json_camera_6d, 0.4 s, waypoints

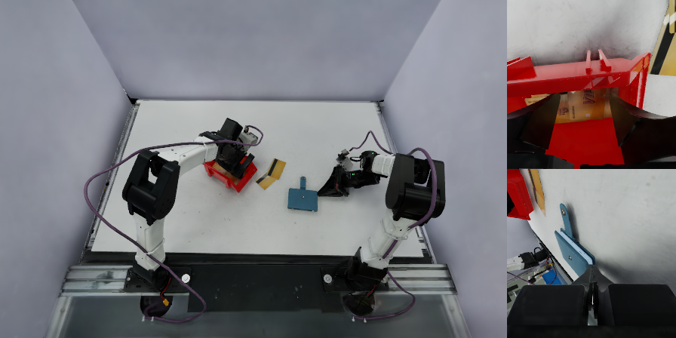R 248 85 928, -77 18 62, 61 51 61, 0. L -75 2 967, 27 20 94, 76 55 -34, 68. Camera 857, 0 -51 -86
{"right": {"position": [0.248, 0.085, 0.928], "rotation": [0.208, -0.840, 0.500, 0.608, 0.512, 0.607], "gripper": 0.000}, "left": {"position": [-0.075, 0.002, 0.967], "rotation": [0.590, -0.807, 0.001, 0.760, 0.555, -0.338], "gripper": 0.068}}

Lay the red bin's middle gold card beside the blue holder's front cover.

{"right": {"position": [0.246, 0.090, 0.931], "rotation": [0.210, -0.830, 0.517, 0.605, 0.526, 0.598], "gripper": 0.000}, "left": {"position": [-0.074, 0.008, 0.973], "rotation": [0.596, -0.803, 0.005, 0.754, 0.557, -0.346], "gripper": 0.068}}
